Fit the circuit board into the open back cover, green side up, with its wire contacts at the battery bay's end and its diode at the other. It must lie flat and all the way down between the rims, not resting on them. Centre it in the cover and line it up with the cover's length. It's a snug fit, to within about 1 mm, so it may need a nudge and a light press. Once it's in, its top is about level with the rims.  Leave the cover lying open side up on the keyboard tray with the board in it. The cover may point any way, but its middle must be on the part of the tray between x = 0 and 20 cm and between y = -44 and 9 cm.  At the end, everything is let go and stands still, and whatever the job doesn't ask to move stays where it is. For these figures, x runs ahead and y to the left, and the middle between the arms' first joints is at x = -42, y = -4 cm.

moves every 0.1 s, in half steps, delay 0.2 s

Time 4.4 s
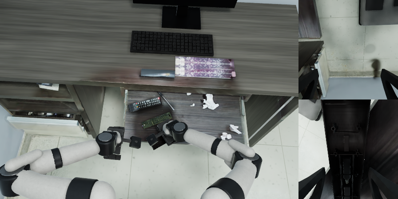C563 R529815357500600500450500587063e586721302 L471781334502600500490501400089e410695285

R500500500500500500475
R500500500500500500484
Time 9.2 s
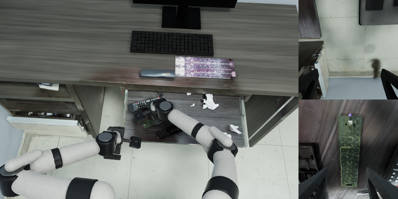C563 R515806379500600500462500592055e568722312 L471781334502600500490501400089e410695285

R502514506
R502528508
R500526502
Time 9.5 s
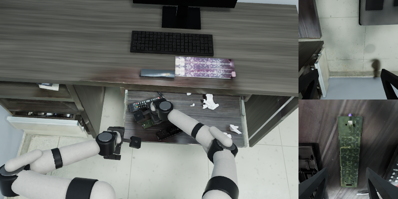C563 R515806379500600500462500592055e567723312 L471781334502600500490501400089e410695285

R494522500
R494518504
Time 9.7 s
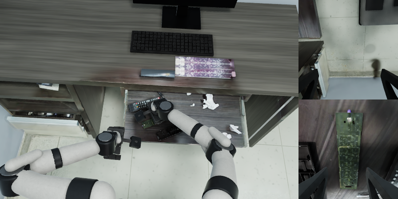C563 R516809379501600499462501592055e566724312 L471781334502600500490501400089e410695285

R496518506
R498518502
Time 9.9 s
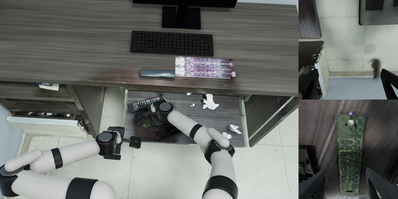C563 R516811379501600499462501592055e565725312 L471781334502600500490501400089e410695285

R496514504
R496510504
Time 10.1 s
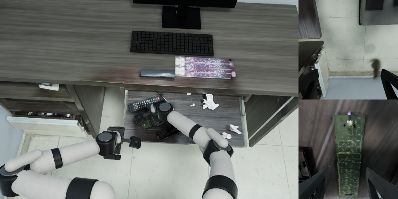C563 R516813379501600499462501592055e564726312 L471781334502600500490501400089e410695285

R496510504
R496512502
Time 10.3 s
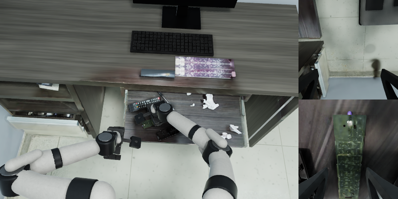C563 R516814379501600499462501592055e564727312 L471781334502600500490501400089e410695285

R498512502
R496506502
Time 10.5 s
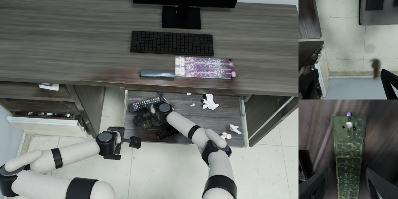C563 R516815379501600499462501592055e563727312 L471781334502600500490501400089e410695285

R496502504
R498500506
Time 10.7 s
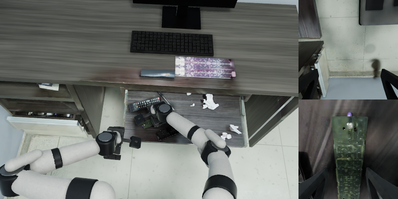C563 R516816379501600499462501592055e563728312 L471781334502600500490501400089e410695285

R498500504
hold
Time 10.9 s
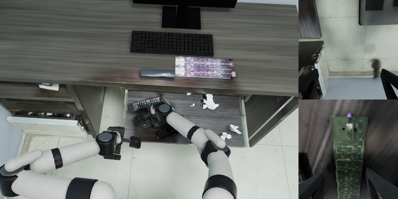C563 R516816379501600499462501592055e563728312 L471781334502600500490501400089e410695285

hold
hold
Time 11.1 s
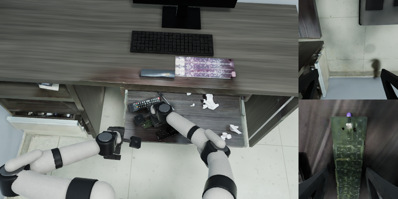C563 R516816380501600499462501592055e563728312 L471781334502600500490501400089e410695285

hold
R500500500500502500471
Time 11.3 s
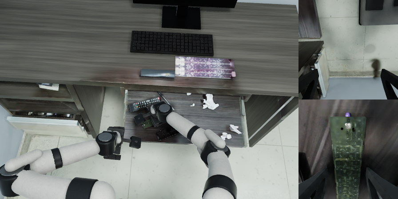C563 R516816380500600499462501592055e563728312 L471781334502600500490501400089e410695285

R500500500500502500471
R500500500500502500482
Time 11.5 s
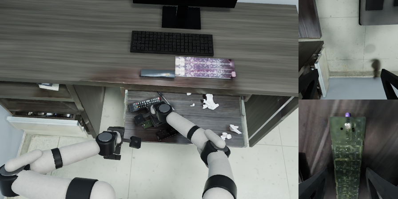C563 R516816380500600500462501592050e563728312 L471781334502600500490501400089e410695285

R500500500500500500491
R500500500500500500491
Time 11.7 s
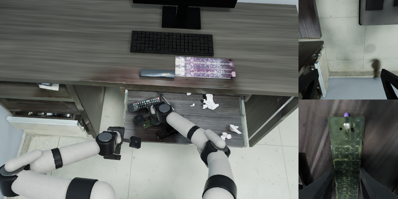C563 R516816380501600500462501592036e563728312 L471781334502600500490501400089e410695285

R500500500500500500491
R500484500
R500470500
R514452495
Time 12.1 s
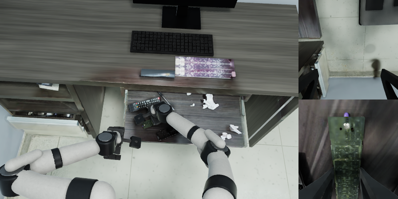C563 R515816380500600500462500592036e563728312 L471781334502600500490501400089e410695285

R535442490502500496490
R563456480502502492490
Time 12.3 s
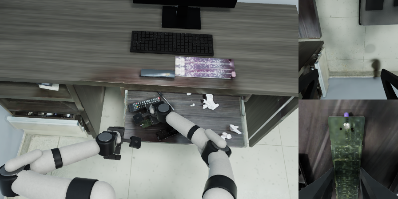C563 R514813379499600500461499592036e564726312 L471781334502600500490501400089e410695285

R579474473502502492490
R573490474500502492490
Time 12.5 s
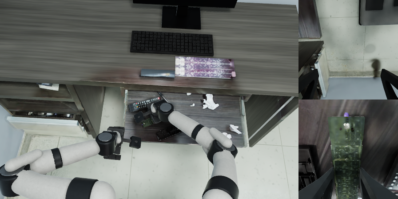C563 R517807378500600502461498592036e569723311 L471781334502600500490501400089e410695285

R573500474500502494490
R565502474502500496490
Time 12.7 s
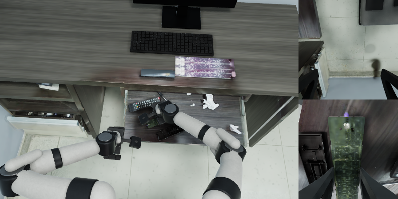C563 R523805376502600502461499592036e575720310 L471781334502600500490501400089e410695285

R559500474
R545500483
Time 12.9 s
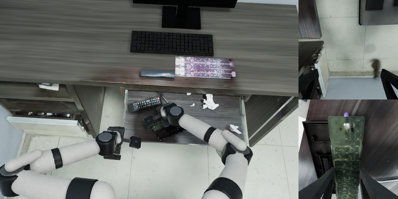C563 R529806373503600502461500592036e579719307 L471781334502600500490501400089e410695285

R531506486500500496490
R523510485
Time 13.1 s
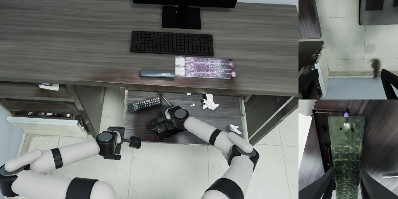C563 R533806371504600502461499592036e583718306 L471781334502600500490501400089e410695285

R519510483
R519508489
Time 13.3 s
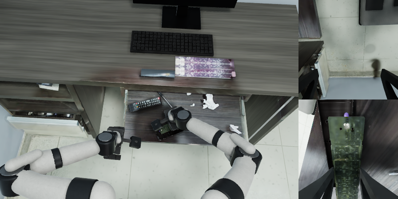C563 R536807369505600502461500592036e585717304 L471781334502600500490501400089e410695285

R510510491
R498512492
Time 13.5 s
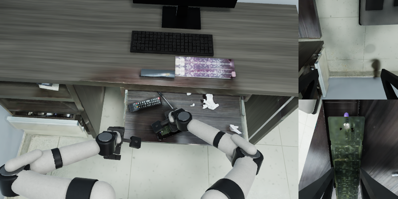C563 R538807368506600503461500592036e586717304 L471781334502600500490501400089e410695285

R494512492
R494510496
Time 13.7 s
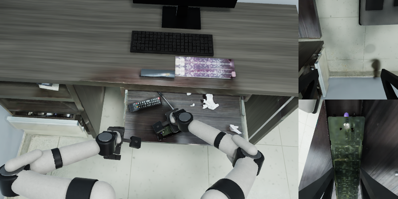C563 R538808368506600503461500592036e586717303 L471781334502600500490501400089e410695285

R496506498
R498508498
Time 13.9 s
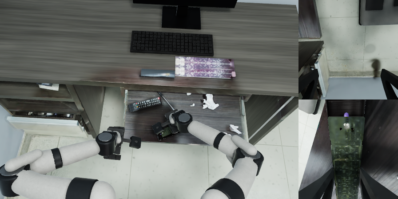C563 R537809367505600502461500592036e586718303 L471781334502600500490501400089e410695285

R500510498
R498510496
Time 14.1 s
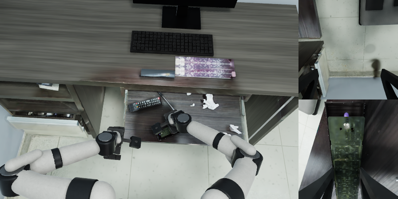C563 R537809367505600502461500592036e585718303 L471781334502600500490501400089e410695285

R500506496
hold
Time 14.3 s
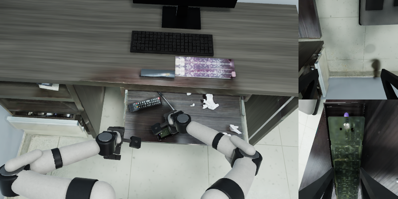C563 R536810367505600502461500592036e585719304 L471781334502600500490501400089e410695285

R504500500
R504500500
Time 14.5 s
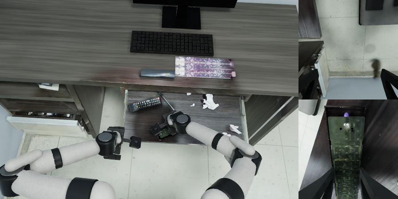C563 R536811366505600502461500592036e585719304 L471781334502600500490501400089e410695285

R504500500
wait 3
R500504498
R498510496
R496508498
R494508496
R492508496
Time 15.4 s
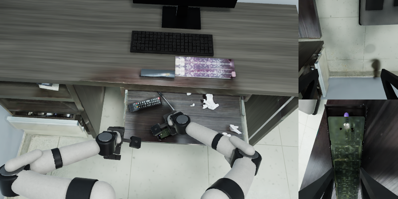C563 R536811366506600503461500592036e585719304 L471781334502600500490501400089e410695285

R494506498
R492508496
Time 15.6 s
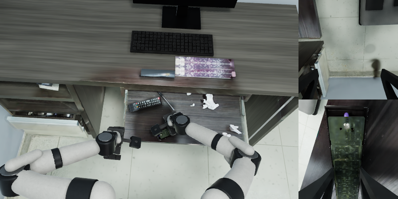C563 R536812366506600502461500592036e585720304 L471781334502600500490501400089e410695285

R492508496
R492508496
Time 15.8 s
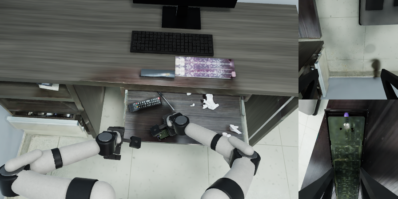C563 R535812366506600502461500592036e584720304 L471781334502600500490501400089e410695285

R496504498
hold
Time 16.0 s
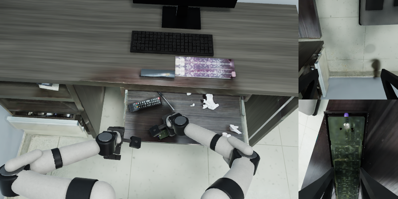C563 R535813365506600502461500592036e584720304 L471781334502600500490501400089e410695285

hold
hold
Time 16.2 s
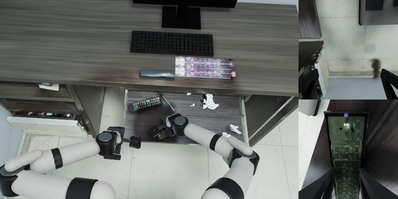C563 R534813365506600502461500592036e584721304 L471781334502600500490501400089e410695285

R498502500500500500514
R498502500500500500513
R498500500500500500511
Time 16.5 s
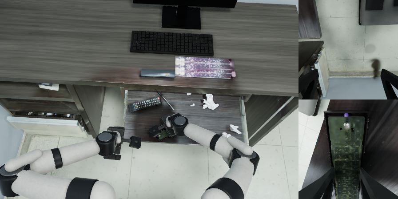C563 R534813365506600502461500592037e584721304 L471781334502600500490501400089e410695285

hold
hold
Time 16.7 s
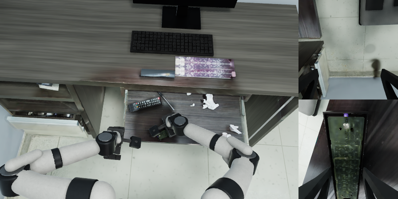C563 R534813365506600502461500592047e584721304 L471781334502600500490501400089e410695285

hold
R506488502
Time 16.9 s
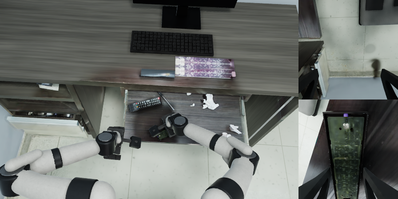C563 R534813365506600502461500592047e584721304 L471781334502600500490501400089e410695285

R514476505
R539474516
R562478526
R564492526500502498474
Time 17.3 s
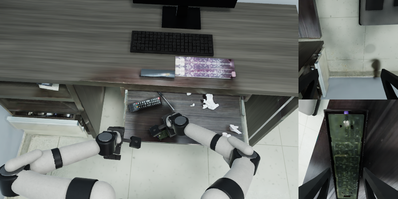C563 R535812366506600503460500592047e585720304 L471781334502600500490501400089e410695285

R555504519500502498474
R525502509500500500484
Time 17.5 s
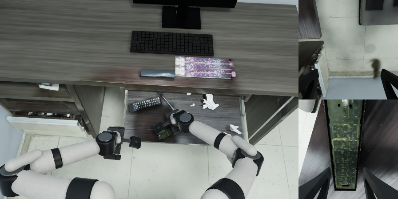C563 R541810369506600503460499592042e586718303 L471781334502600500490501400089e410695285

R506498504
hold
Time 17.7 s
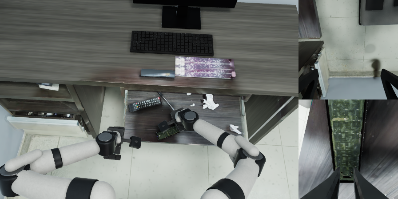C563 R545810370507600503461500592019e587717302 L471781334502600500490501400089e410695285

hold
R502502502
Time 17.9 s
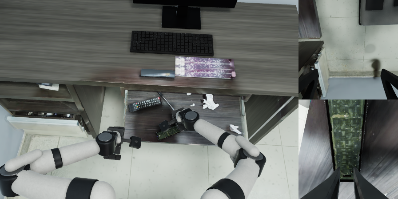C563 R546810370507600503461500592020e587718302 L471781334502600500490501400089e410695285

R502506502
R504510500
R502508500
R500508500
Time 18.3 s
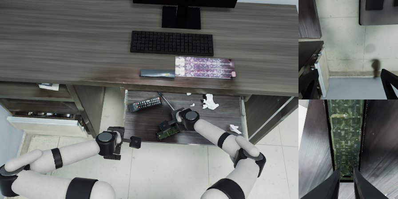C563 R546811370506600503461500592020e587718302 L471781334502600500490501400089e410695285

R500508502
R498510502
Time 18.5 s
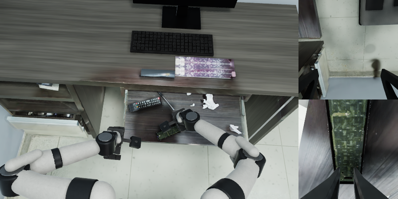C563 R547812370507600503461500592020e587718302 L471781334502600500490501400089e410695285

R496508502
R496510500
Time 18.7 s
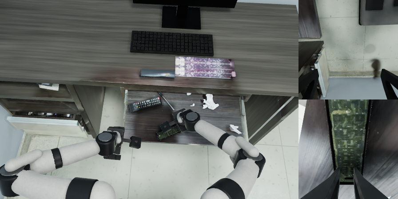C563 R547813370507600503461500592020e587719302 L471781334502600500490501400089e410695285

R496512498
R500500500
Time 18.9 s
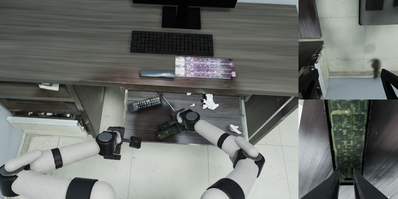C563 R547813371507600503461499592020e587719302 L471781334502600500490501400089e410695285

R500500500
hold
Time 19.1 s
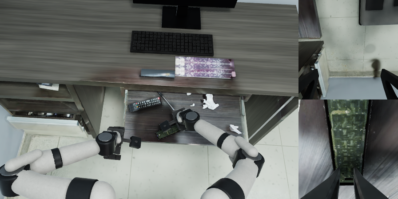C563 R547813371507600504461499592020e587719302 L471781334502600500490501400089e410695285

hold
hold
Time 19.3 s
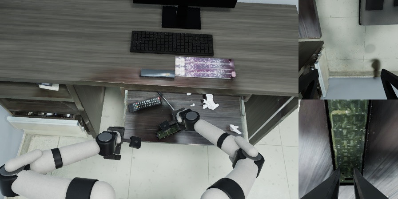C563 R547813371506600504461499592020e587719303 L471781334502600500490501400089e410695285

R502488498
R502474498
R479448489500500500540
R461424486502502498540
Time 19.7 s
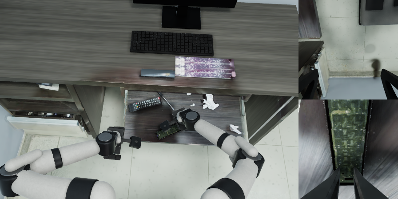C563 R547813371506600503461499592020e587719302 L471781334502600500490501400089e410695285

R443426477502500500532
R438434476500498500512
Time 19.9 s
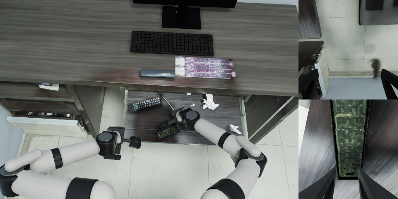C563 R545807370506600503462499592043e588716302 L471781334502600500490501400089e410695285

R465464480
R488488493
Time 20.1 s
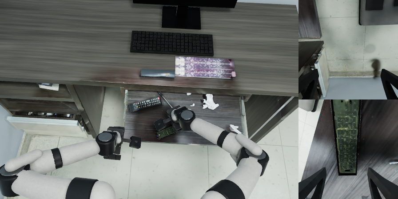C563 R538800368506600504461498592062e588713303 L471781334502600500490501400089e410695285

hold
hold
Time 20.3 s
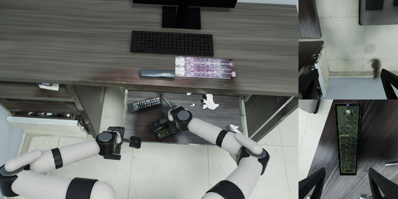C563 R535797367506600504461499592063e588711303 L471781334502600500490501400089e410695285

hold
hold
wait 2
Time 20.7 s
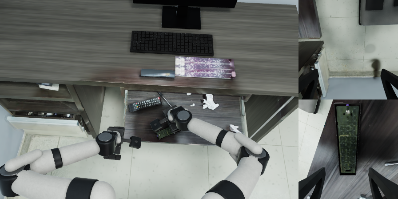C563 R535797367506600504461499592063e588711303 L471781334502600500490501400089e410695285

hold
hold
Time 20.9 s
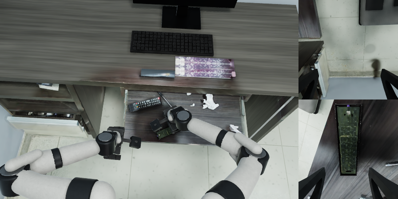C563 R535797366506600504461499592063e588711303 L471781334502600500490501400089e410695285

hold
hold
